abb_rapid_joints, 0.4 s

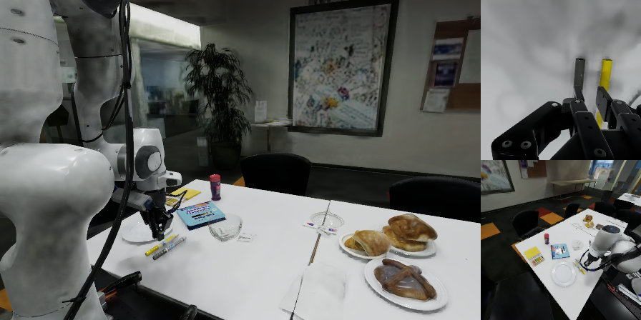R joints 26 8 2 -160 -1 167 26, 324 177 74, -2 0 -100, -4 100 0, 22. Camera -106 -463 529, 78 56 -28, 58 -82 -3
MoveAbsJ [25.5,7.8,2.4,-160.0,-1.4,167.4,26.1], vmax, fine, tool0;
g_MoveTo 22.4;

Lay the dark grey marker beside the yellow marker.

MoveAbsJ [25.1,-3.9,2.5,-160.6,1.4,156.0,22.9], vmax, fine, tool0;
g_MoveTo 22.6;
